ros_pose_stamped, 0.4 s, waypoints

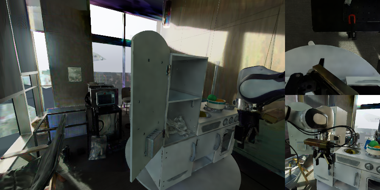R 244 -138 435, -12 -2 -99, 2 100 -3, 89. Camera 47 490 759, 87 -43 -23, -44 -90 3
pose: {position: {x: 0.2444, y: -0.1384, z: 0.4346}, orientation: {x: -0.008, y: -0.998, z: 0.012, w: 0.060}}
gripper: {position: 0.0886}

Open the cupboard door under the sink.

pose: {position: {x: 0.2670, y: -0.1605, z: 0.4246}, orientation: {x: -0.038, y: -0.999, z: 0.014, w: 0.024}}
